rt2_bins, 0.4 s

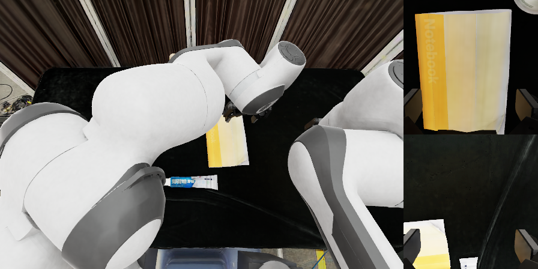R 321 -246 298, -3 -2 -100, -100 -4 3, 85. L 500 -108 132, -3 18 -98, 15 -97 -18, 84. Camera 148 -2 849, 37 3 -93, 8 -100 1

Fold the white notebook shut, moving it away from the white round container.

0 128 128 128 128 128 128 0 128 128 128 128 128 128 1
